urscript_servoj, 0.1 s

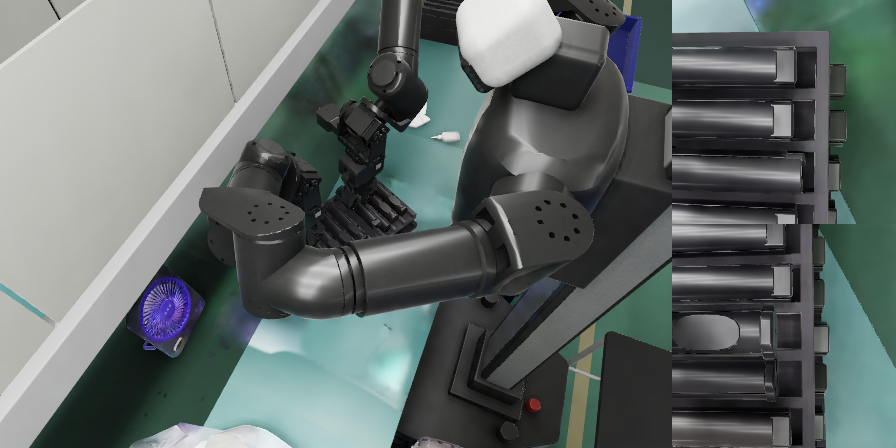R joints -113 -20 121 -131 157 -39 -50, 296 -14 186, 0 0 -100, -47 -88 0, 25. L joints -107 39 -121 -105 155 47 53, 365 135 170, 0 0 -100, -46 -89 0, 29. Camera 94 573 1024, 23 -51 -83, -92 -39 -1
servoj([-1.9747, -0.3494, 2.1096, -2.2914, 2.7339, -0.6805, -0.8693]) # right
rq_move(185) # right
servoj([-1.8639, 0.6728, -2.1155, -1.8250, 2.6978, 0.8179, 0.9202]) # left
rq_move(176) # left

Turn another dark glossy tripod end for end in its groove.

servoj([-1.9874, -0.3556, 2.0973, -2.2983, 2.7257, -0.6772, -0.8798]) # right
rq_move(221) # right
servoj([-1.8635, 0.6696, -2.1153, -1.8292, 2.7014, 0.8128, 0.9244]) # left
rq_move(177) # left
